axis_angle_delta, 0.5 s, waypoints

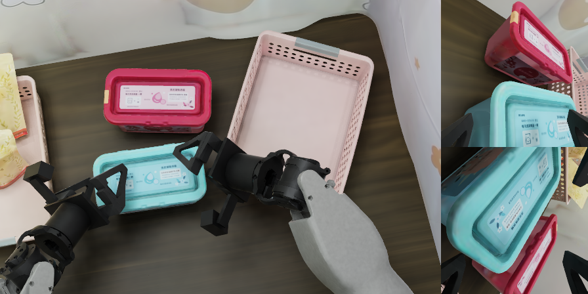R 457 44 124, 40 69 -60, 30 52 80, 89. L 454 198 111, 73 -50 -47, -4 -71 70, 90. Camera 153 44 1257, 28 -4 -96, -13 -99 0

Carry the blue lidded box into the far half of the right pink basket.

right position: -1.6 1.3 -0.3; rotation: -0.75 0.36 -0.56 0.6; gripper: 8.9
left position: 1.6 -1.5 0.2; rotation: 0.45 -0.21 0.87 0.4; gripper: 8.9
